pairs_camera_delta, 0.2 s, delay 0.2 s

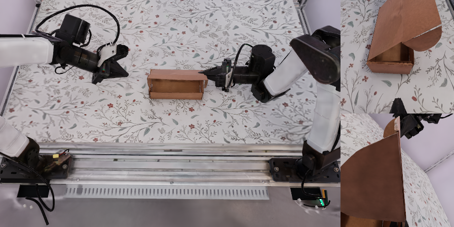R 103 -129 807, -99 -5 14, 0 -94 -34, 6. L -144 -123 775, 80 25 54, 3 89 -45, 0. Camera 750, 2 -45 -90

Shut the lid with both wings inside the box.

R: position x=+0 y=-1 z=+1 rotation rx=-0.7 ry=+0.4 rz=+0.3 grip=+13 | L: position x=+28 y=-21 z=-14 rotation rx=+0.1 ry=-2.0 rz=+2.3
